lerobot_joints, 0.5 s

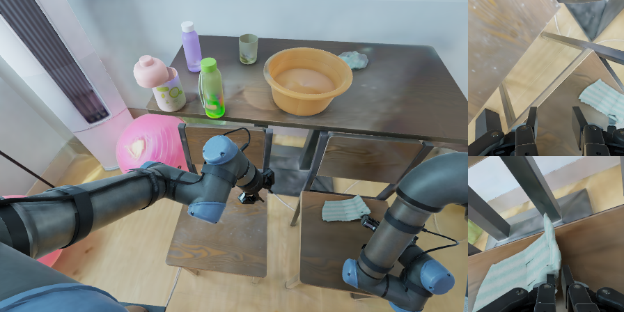R joints -107 -160 -138 77 114 12, 441 -461 43, 79 18 -58, -10 -90 -42, 9. L joints -105 -100 -127 -30 68 -60, 413 -57 237, 10 -41 -90, 63 -68 38, 36. Camera 74 -9 923, 58 8 -81, 9 -100 -4
{"right_j1.pos": -107.1, "right_j2.pos": -159.6, "right_j3.pos": -137.5, "right_j4.pos": 77.4, "right_j5.pos": 114.2, "right_j6.pos": 11.6, "right_grip.pos": 11, "left_j1.pos": -105.4, "left_j2.pos": -100.0, "left_j3.pos": -127.0, "left_j4.pos": -30.2, "left_j5.pos": 68.2, "left_j6.pos": -59.6, "left_grip.pos": 41}

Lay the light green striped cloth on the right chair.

{"right_j1.pos": -107.6, "right_j2.pos": -160.2, "right_j3.pos": -137.3, "right_j4.pos": 77.9, "right_j5.pos": 114.6, "right_j6.pos": 11.7, "right_grip.pos": 6, "left_j1.pos": -105.4, "left_j2.pos": -100.0, "left_j3.pos": -127.0, "left_j4.pos": -30.2, "left_j5.pos": 68.2, "left_j6.pos": -59.6, "left_grip.pos": 40}
